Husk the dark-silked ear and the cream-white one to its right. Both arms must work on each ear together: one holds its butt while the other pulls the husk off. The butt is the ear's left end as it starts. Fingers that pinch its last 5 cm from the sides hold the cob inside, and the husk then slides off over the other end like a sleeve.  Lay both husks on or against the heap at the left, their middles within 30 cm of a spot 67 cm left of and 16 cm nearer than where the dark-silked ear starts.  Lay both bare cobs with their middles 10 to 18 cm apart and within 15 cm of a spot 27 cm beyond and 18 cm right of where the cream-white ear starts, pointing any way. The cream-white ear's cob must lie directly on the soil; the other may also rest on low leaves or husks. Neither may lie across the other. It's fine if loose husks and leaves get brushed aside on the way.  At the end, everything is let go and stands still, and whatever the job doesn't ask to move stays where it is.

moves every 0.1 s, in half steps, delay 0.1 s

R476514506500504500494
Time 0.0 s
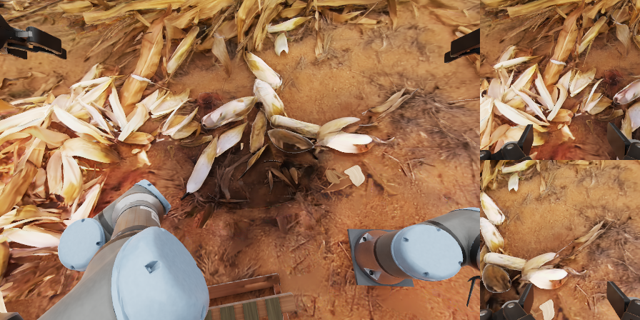C564 R621594353501588547600501496087 L393590363500586551600503496087

R452528512498510501494
R412552523496518500494
R379572532494524501490
R351588540493530499500
R333600545493532499500
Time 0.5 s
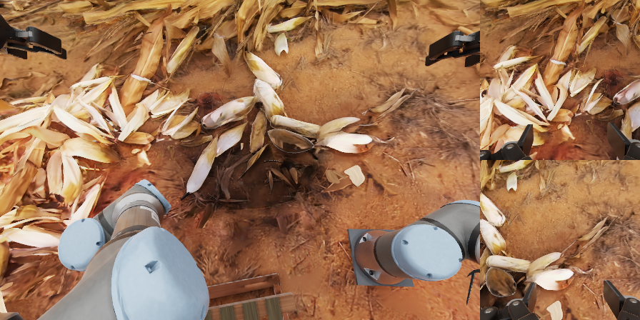C564 R610601356504589545599501488081 L393590363500586551600503496087

R323606547493534499500
R318608547494536501500
R314610547494536501500
R312610548492538502500
R312610548492538502500
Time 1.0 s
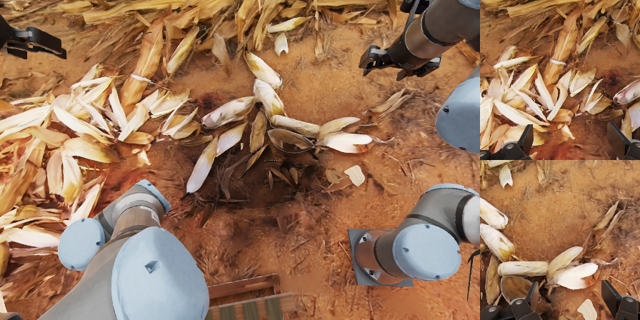C564 R583616364512591540595501470077 L393590363500586551600503496087

R312610548492538502500
R310610549493536504500
R310610549493536504500
R310610549493536504500
R310612549493536504500
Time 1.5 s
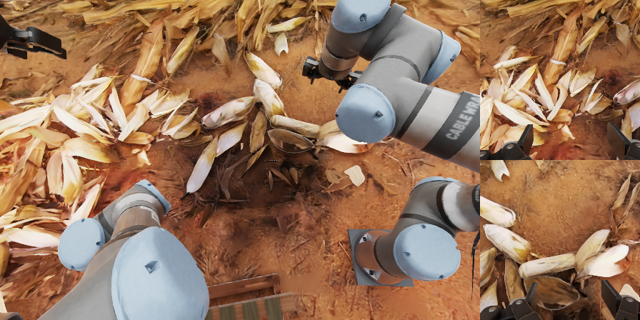C564 R553634372518593532587500451077 L393590363500586551600503496087

R310612549493538504500
R310612549494538506500
R310612549494538506500
R311612551494538506500
R311612551494536506500
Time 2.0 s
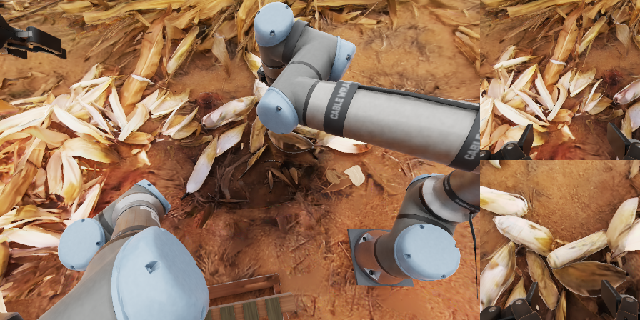C564 R524651379521594525576500435077 L393590363500586551600503496087

R311612551494536506500
R310612549494536506500
R310614549496536505500
R312614548496538505500
R312614548496538505500
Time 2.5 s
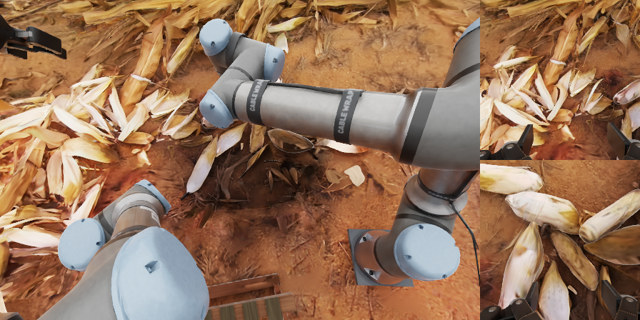C564 R499666386523596519564500423077 L393590363500586551600503496087

R316612548495536507500
R318610547495536507500
R340598542497532506500
R358586536496528505500
R402562524497520504500
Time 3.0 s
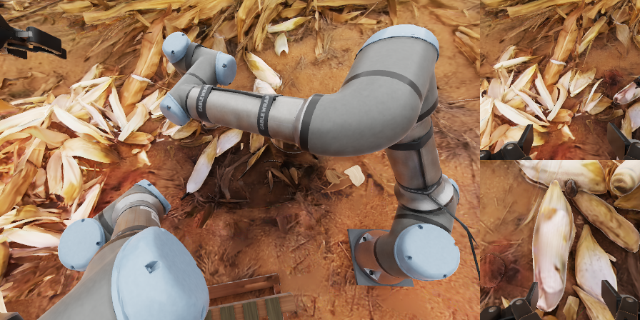C564 R471682394522597512547500412077 L393590363500586551600503496087

R436540517498512501500
R465522508498506501500
R484512504
R492506502
R496504500
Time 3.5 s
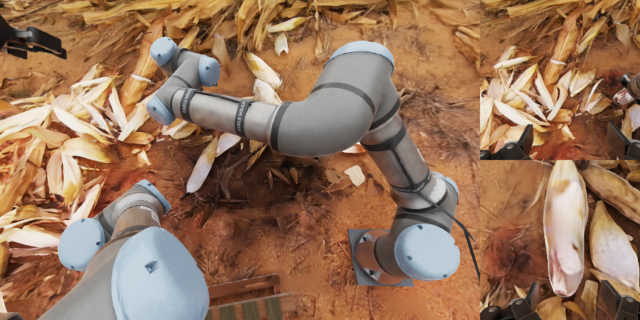C564 R465686395522597511544500410077 L393590363500586551600503496087

hold
hold
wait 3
R505522502503502494500
R506546503507502487500
R513572507512502480500
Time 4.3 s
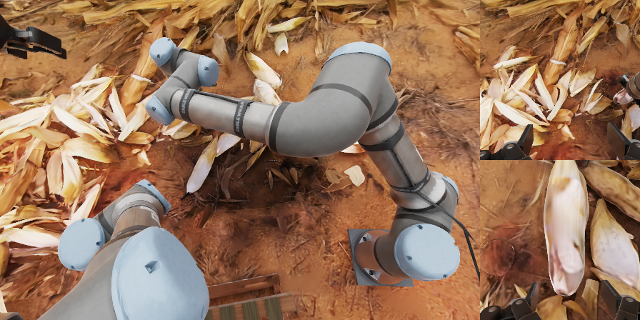C564 R465689396524596511543500410077 L393590363500586551600503496087

R516590509513502474500
R520594512514502472500
R523594513516502471500
R523582513513500474500
R522570511513500477500
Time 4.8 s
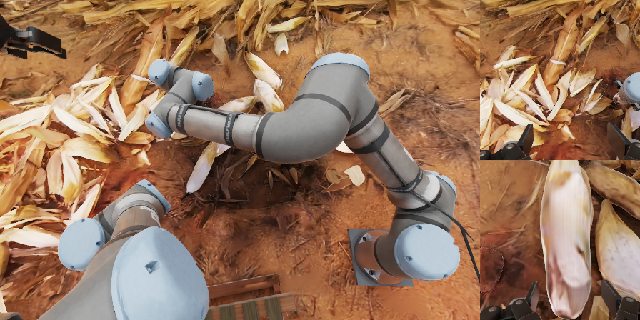C564 R467701397536592517543500410077 L393590363500586551600502496087

R521560509510500481500
R519552510509500484500
R514538508507500487500
R510524506504500491500
R505514504
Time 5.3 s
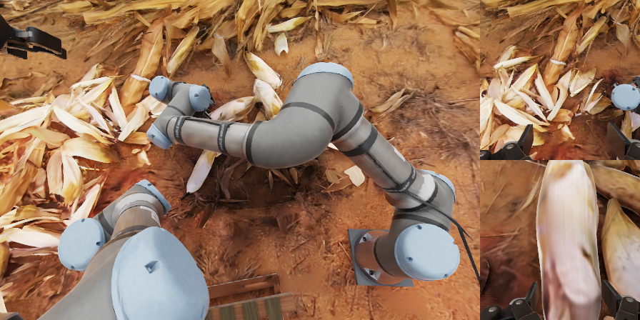C564 R470709398544587521543501410077 L393590363500586551600502496087

R503506501
R501504502
hold
hold
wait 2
R500498500500500500460 L503502501
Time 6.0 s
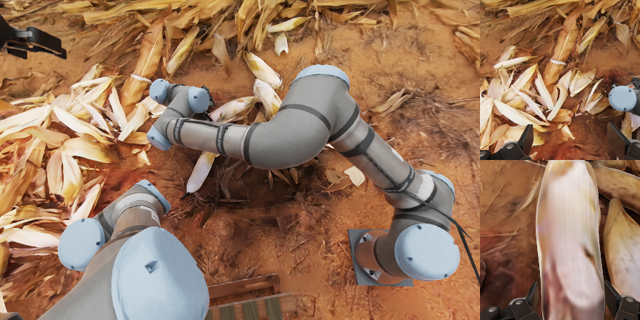C564 R470710398545586522543500410077 L393590363500586551600502496087

R500496500501500502460 L504502503500504500500
R500496500499500503460 L507504505
R500494500 L508506507500506500500
R500492500499500503460 L508506507500506500500
R500490500498500501460 L508506507500506500500
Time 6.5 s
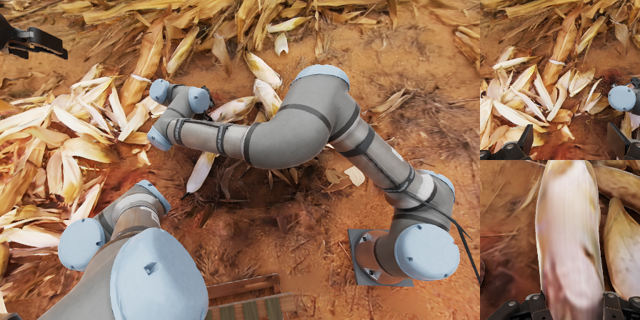C564 R470710398545587522543500410049 L393590363501586551600503494087

R502490499500500500460 L508506507500506500500
R502488499500500500460 L511506508500508500500
R504456498498496505460 L526518518497518499500
R508426498496494509490 L541528530496530500500
R518378495493486515490 L562542543496544500500
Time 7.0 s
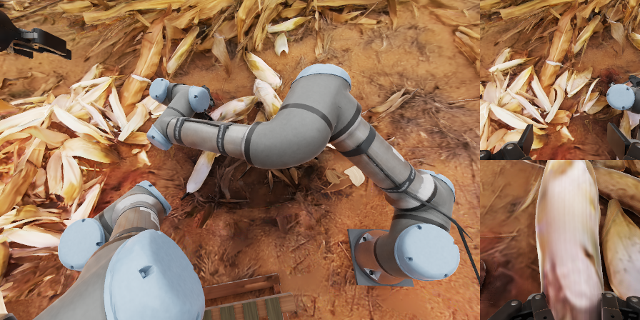C564 R471707398544587521543500410049 L396592365503586550599503489087

R524340494490478519490 L580552554494556501500
R538334495489452517490 L592560564494564501500
R549338498490428515490 L601564568492568502500
R558372502493408508490 L605568570492572502500
R564402504497394504490 L606568572492572502500
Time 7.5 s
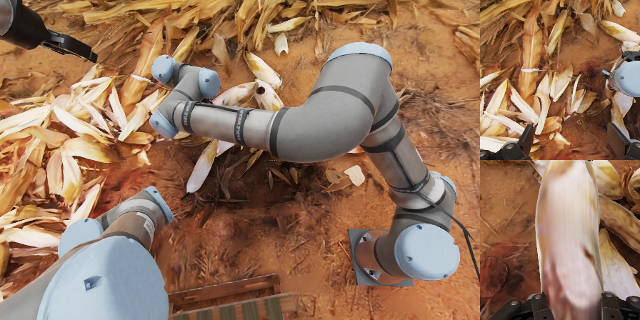C564 R475686397532592525562499422049 L408600373517588544591502459087

R566428507503386501490 L606568572492574502500
R566444507504382500490 L606568572495574503500
R566452507506380499490 L607568571495574503500
R566454507506380499490 L607568571496574505500
R566456507509380500490 L607568571496574505500
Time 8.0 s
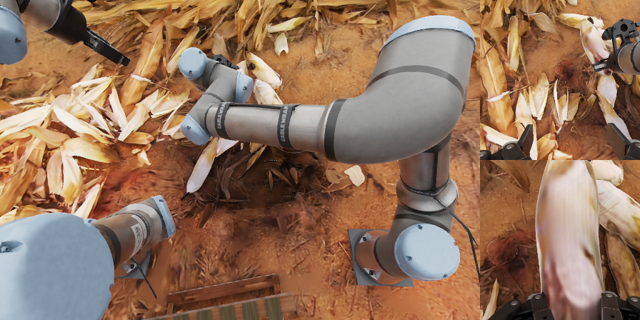C564 R485677399512592538596500471049 L424610384531590531569501428087

R563456507509380500490 L607568571494574506500
R563456507508378502490 L606568572494574506500
R562456505508378502490 L606568572495574507500
R562458505508378502490 L605570570497574506500
R564456504509378504490 L605570570497574506500
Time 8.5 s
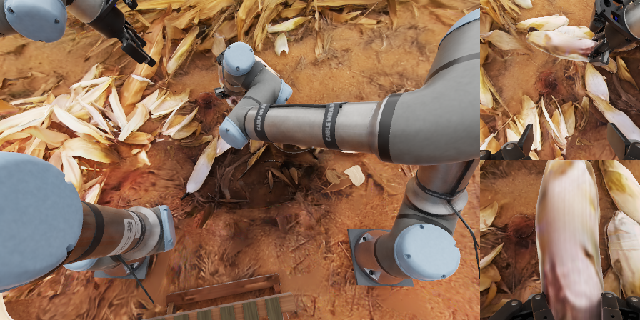C564 R495670400483590539592500539049 L441621396537592514534501406087

R564456504507380505490 L605570570497574506500
R563456502508380507490 L605570570498574508500
R561456503507380508490 L598566567498570508500
R560458501507382508490 L592564564499566507500
R554462503505396509490 L580554554498556505500
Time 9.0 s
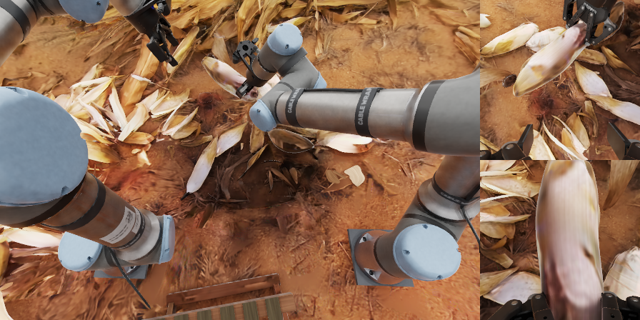C564 R504665400461589523552501585049 L456631406536593499497500400087

R547464502504408507490 L568548545500548504500
R535472501503436505490 L547534531499534503500
R522480502502460504490 L531522519499522503500
R512488500502478504490 L517512511501512502500
R507492501501490502490 L508506507500506500500
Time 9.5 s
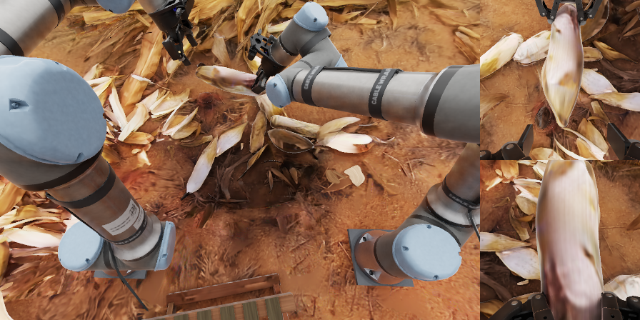C564 R509662400453588510523500597049 L462636410534594493480500402087

R503496501 L504504503
hold
hold
hold
hold
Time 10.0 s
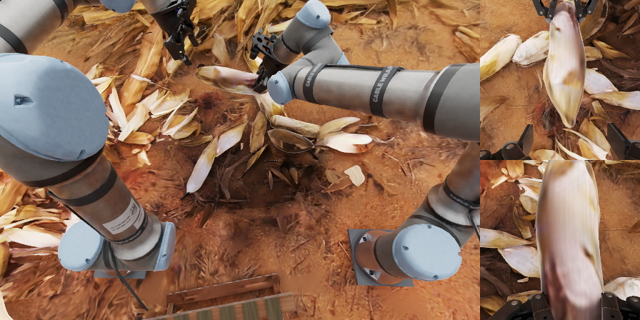C564 R510661400453588510521500598049 L463636411534594493479500402087

hold
L509522500
L517544498
L528572496
L536592494
L537598493
L537600493
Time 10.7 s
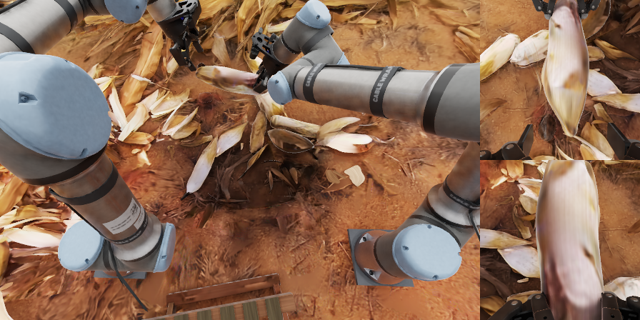C564 R510661401453587510521500598049 L467646410534594493479500402087

L533588493
L527576495
L522564495
L519556494
L513542495
